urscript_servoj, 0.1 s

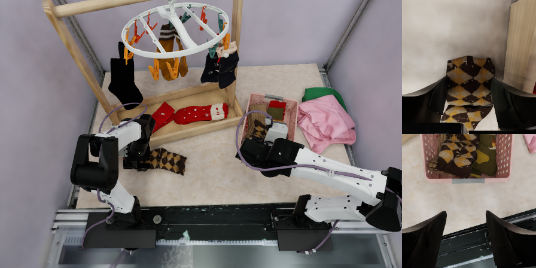R joints 61 67 57 -70 40 72, 169 -171 164, 61 -19 -77, -27 -96 3, 71. L joints -10 94 49 -54 -23 -111, 234 300 17, -8 40 -91, 98 18 -1, 72. Camera -158 16 955, 48 4 -88, 0 -100 -4
servoj([1.0663, 1.1749, 0.9993, -1.2250, 0.6948, 1.2595]) # right
rq_move(48) # right
servoj([-0.1706, 1.6403, 0.8599, -0.9346, -0.3966, -1.9438]) # left
rq_move(43) # left

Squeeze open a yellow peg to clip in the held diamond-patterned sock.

rq_move(50) # right
servoj([-0.1897, 1.5506, 0.9154, -1.0682, -0.3972, -1.8890]) # left
rq_move(72) # left
